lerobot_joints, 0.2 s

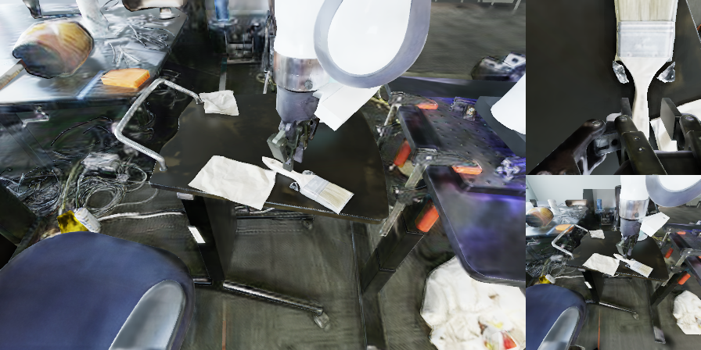R joints 25 32 -9 -142 35 172 14, 432 70 44, -1 0 -100, 54 84 0, 33. Camera 439 463 386, 10 -71 -70, -99 -13 -1
{"j1.pos": 24.6, "j2.pos": 31.9, "j3.pos": -8.7, "j4.pos": -141.7, "j5.pos": 34.9, "j6.pos": 172.4, "j7.pos": 13.7, "grip.pos": 38}

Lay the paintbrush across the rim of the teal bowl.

{"j1.pos": 22.6, "j2.pos": 34.1, "j3.pos": -6.7, "j4.pos": -140.6, "j5.pos": 35.6, "j6.pos": 173.8, "j7.pos": 12.7, "grip.pos": 38}
